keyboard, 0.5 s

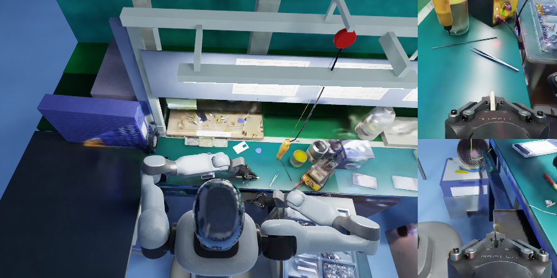R 233 1405 430, -74 65 17, 22 0 98, 2. L 290 1357 560, 74 67 0, -1 1 -100, 9. Camera 1368, 1 86 52, 100 -1 0

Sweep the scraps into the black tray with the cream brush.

R> x2 L> s15 x4
